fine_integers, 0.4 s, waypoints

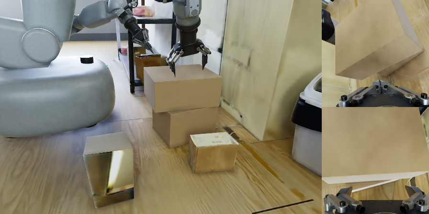R 448 -437 306, 23 37 -90, 97 -10 21, 97. L 405 -84 312, 45 -59 -67, -75 16 -64, 0. Camera 159 -1120 507, 25 88 -41, 96 -27 1
44771,-43685,30560,-21472,-20304,-6511,9660,40511,-8373,31210,-15652,23543,-12552,0

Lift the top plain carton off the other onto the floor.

44714,-43847,30418,-21210,-20692,-6296,9660,42802,-11655,30355,-14215,24123,-11701,0
